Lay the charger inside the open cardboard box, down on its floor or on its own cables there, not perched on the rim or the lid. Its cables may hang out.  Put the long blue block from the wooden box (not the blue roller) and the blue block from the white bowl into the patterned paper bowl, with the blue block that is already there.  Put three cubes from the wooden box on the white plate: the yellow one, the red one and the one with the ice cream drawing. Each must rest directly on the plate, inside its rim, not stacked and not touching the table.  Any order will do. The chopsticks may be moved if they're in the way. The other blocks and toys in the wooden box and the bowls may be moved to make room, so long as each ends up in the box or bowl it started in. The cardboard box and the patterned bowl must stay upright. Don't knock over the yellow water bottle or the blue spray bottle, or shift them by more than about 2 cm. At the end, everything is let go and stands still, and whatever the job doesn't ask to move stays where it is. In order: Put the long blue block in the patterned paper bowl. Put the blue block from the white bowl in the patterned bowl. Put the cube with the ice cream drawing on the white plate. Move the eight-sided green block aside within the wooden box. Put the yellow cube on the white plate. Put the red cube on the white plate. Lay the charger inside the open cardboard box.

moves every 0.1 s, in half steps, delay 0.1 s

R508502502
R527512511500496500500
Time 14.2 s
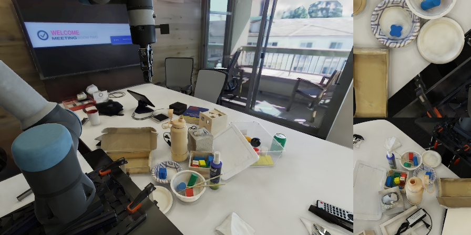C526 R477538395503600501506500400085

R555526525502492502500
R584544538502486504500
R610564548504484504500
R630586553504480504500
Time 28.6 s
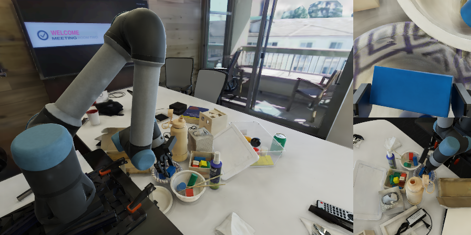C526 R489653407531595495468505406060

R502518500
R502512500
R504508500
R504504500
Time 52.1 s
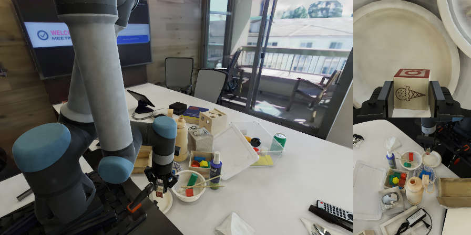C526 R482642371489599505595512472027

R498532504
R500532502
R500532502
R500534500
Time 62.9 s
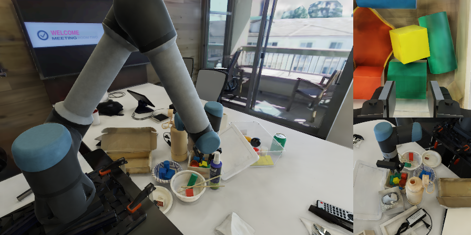C526 R533642413495599509598506484026

R450442570519502485500
R450440570519502485500
R468462544512518495500
R487482521508532502500
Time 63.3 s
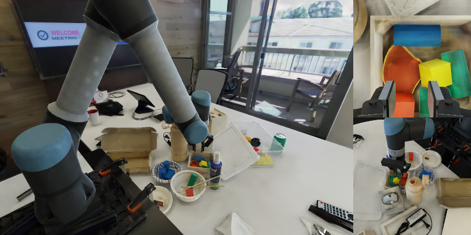C526 R524630424504598520598500481026

R502498504503544510500
R502498504502544508500
R502500502502546508500
R502498502502544508500
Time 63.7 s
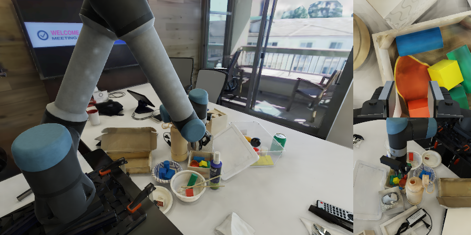C526 R524630424504598520589506455026

R500500502502544510500
R500500502502544510500
R502500504502546508500
R502498504504546508500
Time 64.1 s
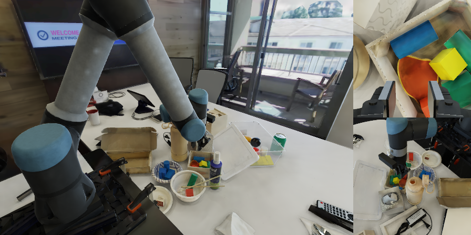C526 R524630424503598520575511435026

R502500502502544508500
R502500502502544510500
R502500502502544508500
R502500504504546508500
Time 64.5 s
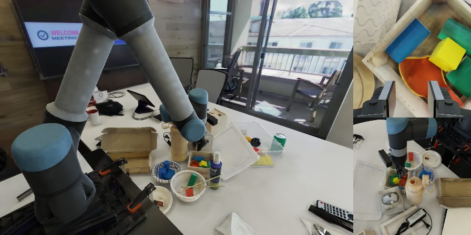C526 R524630424503598520550516415026

R500500502502544508500
R502500502502544510500
R500500502502544510500
R502500504504546508500
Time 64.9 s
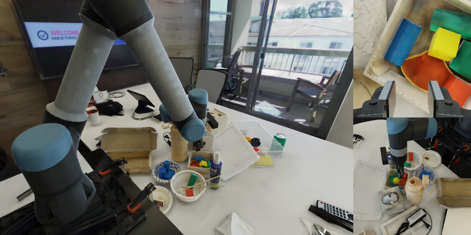C526 R524630424503598520523519405026

R502500504502546508500
R502500502502544508500
R502500502502544510500
R502500502503544510500
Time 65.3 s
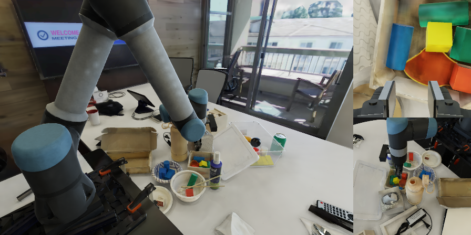C526 R524630424503598520495520402026

R502500502502530506500
R502500502500512502500
hold
hold
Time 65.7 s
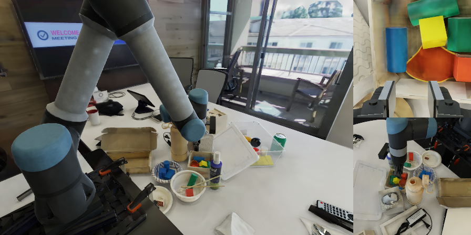C526 R524630424503598520482520404026

hold
hold
R504506500498484496522
R506512494496468492522
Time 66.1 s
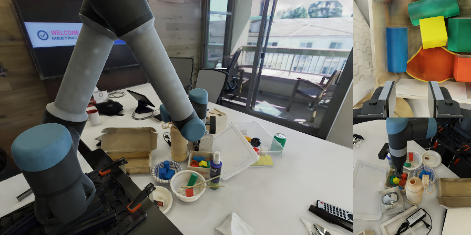C526 R524630424503598520483520404027

R508516492493456490521
R508516490493456490508
R508516490493456490500
R508516490493456490500
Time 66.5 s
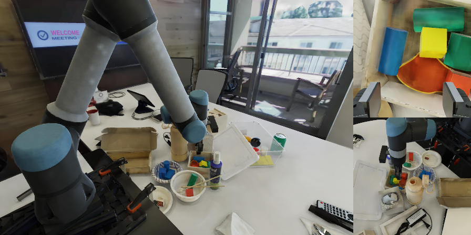C526 R525632423504598517508517402048

R508516490493456490500
R508518490492456492500
R508518490492456492500
R509518488493456490500
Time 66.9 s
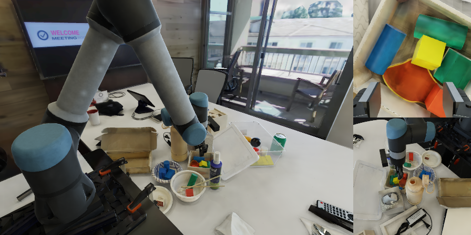C526 R527635421506599514536511407048

R509516488493456490500
R508516490493458490500
R504512492494472494500
R504510494496474494500
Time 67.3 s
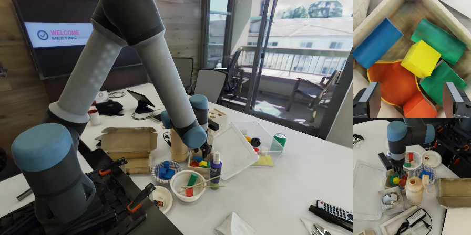C526 R528638420509599512561504421048

R504510494496474496500
R504512492494470494500
R504512492494474494500
R504510492496476494500
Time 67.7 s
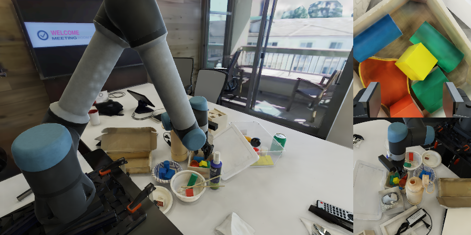C526 R529639419511599511573499432048

R504510494496476496500
R502510494496480496500
R502510494496482496500
R502508494496484496500
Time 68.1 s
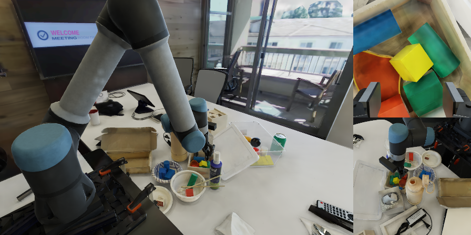C526 R530640418512599510581496441048

R502508496496484498500
R500508496498486498500
R500508496498486498500
R500508496498486498500
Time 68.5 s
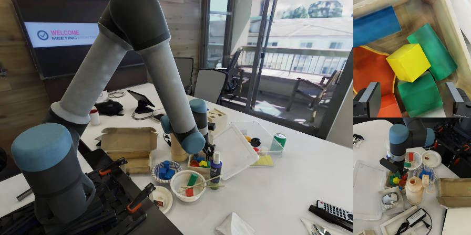C526 R530642417514599510586493450048

R502506496498490498500
R502506498498492498500
R502504496498492498500
R502506496498488498500
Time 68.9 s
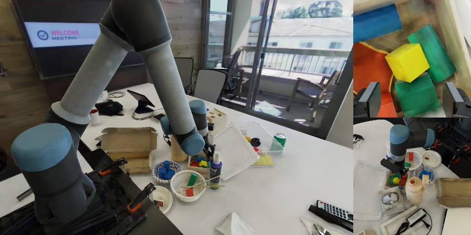C526 R531642417514599509589492455048

R502506496498486498500
R502508496498486498500
R500508494498488498500
R502506494498488498500
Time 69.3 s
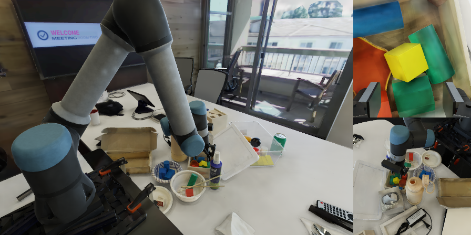C526 R531643417515598510593489464048

R500504496498492498500
R500504498
R500504498
R498504498
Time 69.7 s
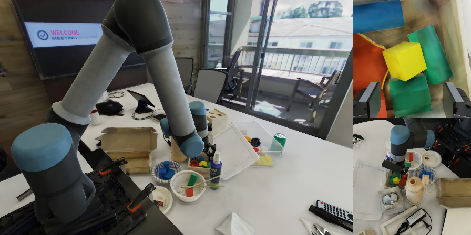C526 R531643416516598509594488467048

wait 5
R500508498
R500516498498502500500
R500520498
R502518500496502500500
R502514500
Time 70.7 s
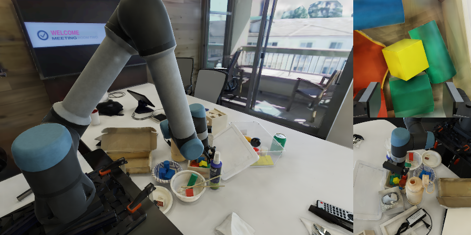C526 R531647416516598508593488466048

R502512502
R502512502
R502512502
R502508502
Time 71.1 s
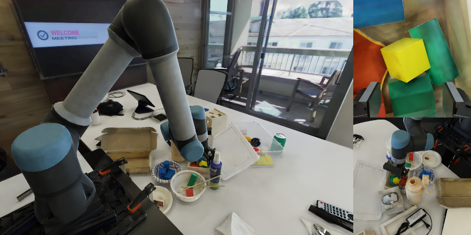C526 R531649415516599507593488466048

R502506502
R502506502
R502506502
R502506502
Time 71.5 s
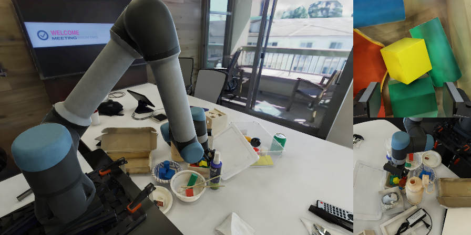C526 R531650415516599507593488466048

R504506504
R504506504
R504502502
R502502502
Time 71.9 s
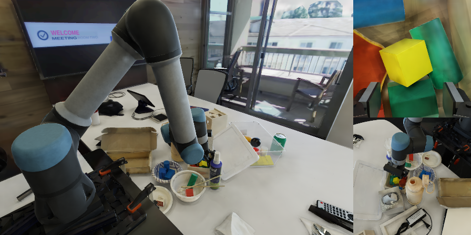C526 R531651416515599507593488466048

R502502502
R502504502
R502504502
R502504502
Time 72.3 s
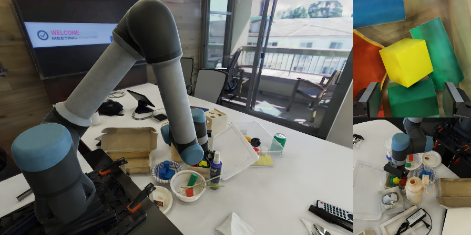C526 R531652415516599507593488466048

R502504502
R502504504
R502504504
R502502502
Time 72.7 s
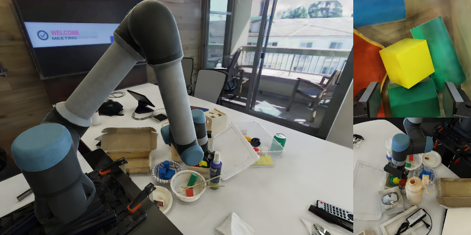C526 R531653416515599507593488466048

R502502502
R502504502
R502504502
R502502502
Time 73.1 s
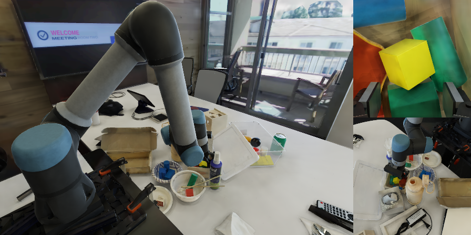C526 R531654416516599507593488466048

R502500502
hold
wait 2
R502500502500502500478
R500500502500502500478
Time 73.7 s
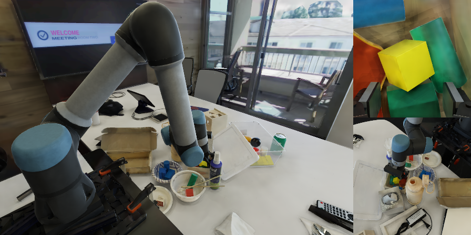C526 R532654416516598507593488466047

R500500502500500500479
R496496500500500500485
R498498500500500500485
R498496500500500500485
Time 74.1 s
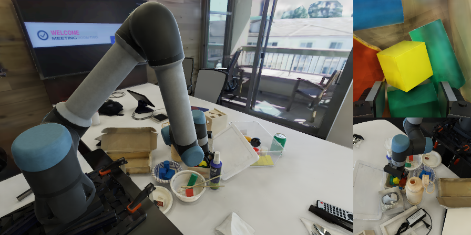C526 R532653416516598507593487465041

hold
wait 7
R498484500
R498470500
R500442502
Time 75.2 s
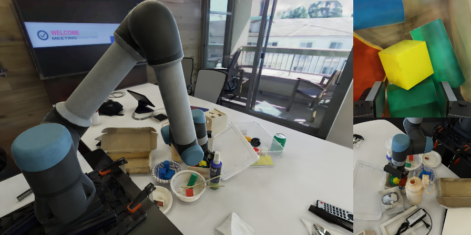C526 R531651416516598507593487466041

R502424504
R478418533505498514490
R455424560513496527490
R461456552513514525490
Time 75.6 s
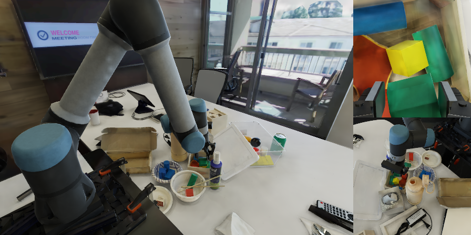C526 R528638421508599510594496467041

R485480521507532512490
R502500500502546504490
R502498500502544504490
R502498500502546506490
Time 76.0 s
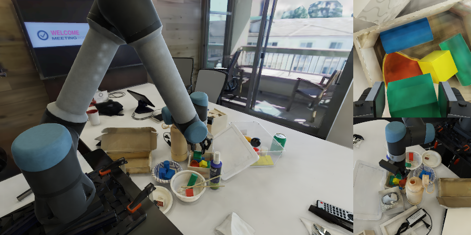C526 R526636423504599512585503447041

R502500500502546506490
R504500500502546506490
R504500500502546504490
R502500500502546506490
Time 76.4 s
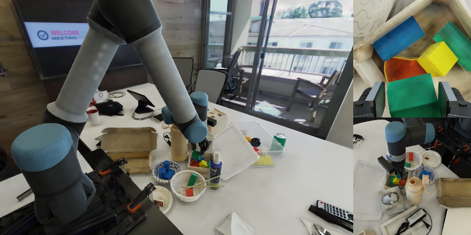C526 R526635423504599512566507425041

R502500500502546504490
R502500500502544506490
R502500500502546504490
R502500500504546506490
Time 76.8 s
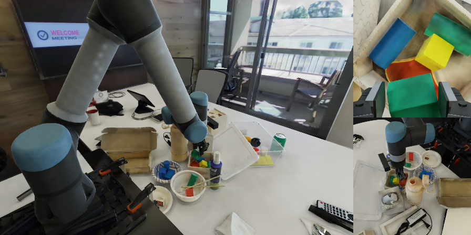C526 R526635424504599512542509410041

R504500500504546504490
R502500500504544506490
R502500498502546506490
R500502498502546506490
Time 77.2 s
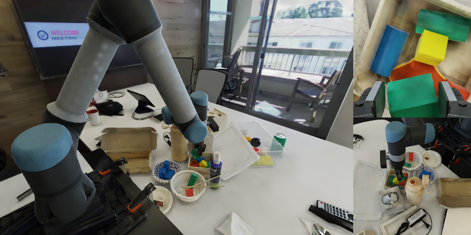C526 R525635424504599513515512402041

R504500498502546506490
R504500500502546506490
R502500500502546506490
R502500500502546504490
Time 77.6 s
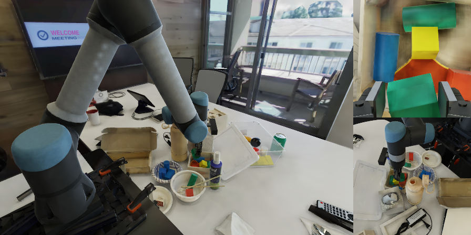C526 R525635424504599513490513401040

R502500498502546504490
R502500498502530504490
R502500500500514502490
hold
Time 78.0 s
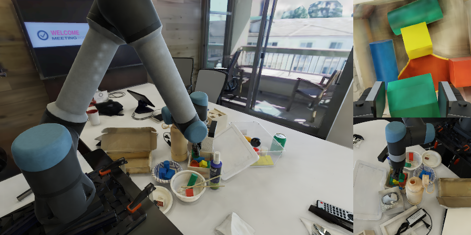C526 R525635424504599513467513407040

hold
hold
hold
R500512500502498510490
R500524502501496520490
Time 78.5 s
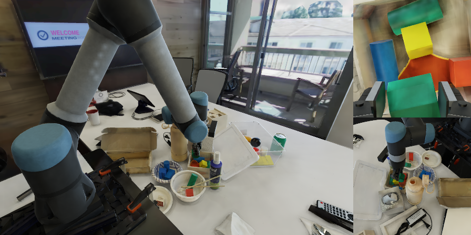C526 R525636424503599512466513407040

R498526502501496524490
R498528502501498524490
R496530502501498526490
R498530502501498522490
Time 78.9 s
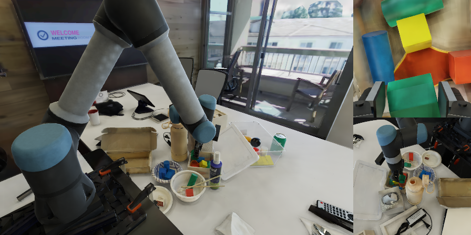C526 R525641424487598513467508406040

R500528500501498512490
R500530498
R500536498
R500530498
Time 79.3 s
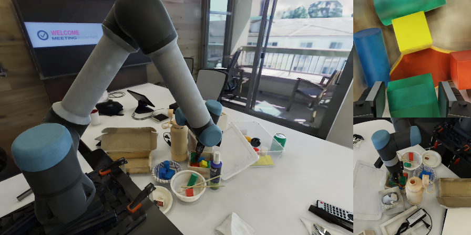C526 R525646424482597513467507406040

R502522498
R502516500
R502510500
R500506500
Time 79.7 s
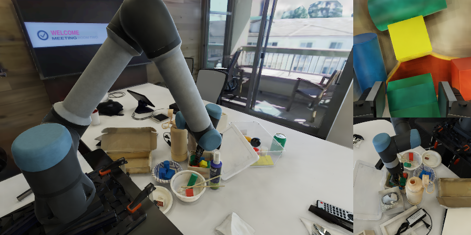C526 R525649424482597513467507406040

R500502500500500500514
R500502500500500500508
R500502500500500500508
hold
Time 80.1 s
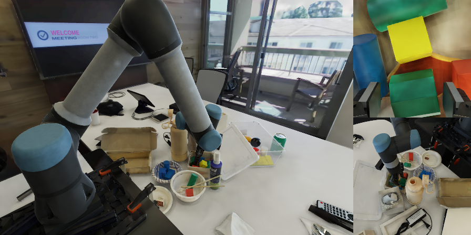C526 R525649424482597513467507406049

hold
hold
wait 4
R500480500
R500460500
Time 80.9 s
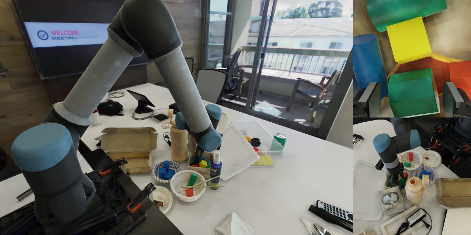C526 R525648424482597513467507406048

R516454495502490508494
R528462491501478516494
R543468488503470522494
R541468490501468522500
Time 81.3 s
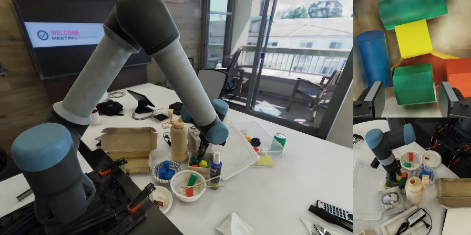C526 R529641423473596512477505403042

R543468488503470522500
R541470488503468520500
R527482489501480512500
R510492495500490506500
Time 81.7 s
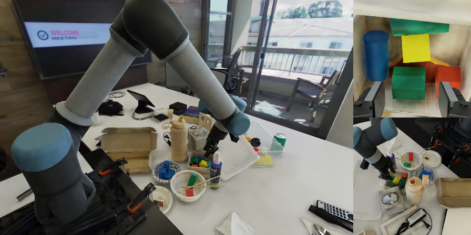C526 R536636422460591507495505400042

hold
hold
hold
hold
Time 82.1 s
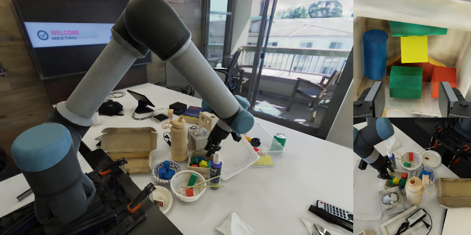C526 R536636422459591507495505400042

R498512500
R496524500
R496534500
R494534500502500500500
R494534500
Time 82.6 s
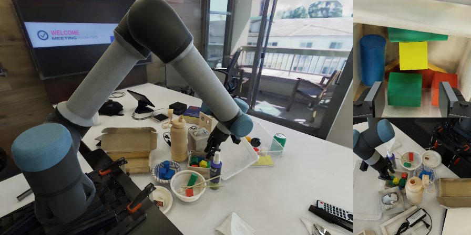C526 R536640422459591507495505400042

R492534500
R494534500
R494532502
R492532502
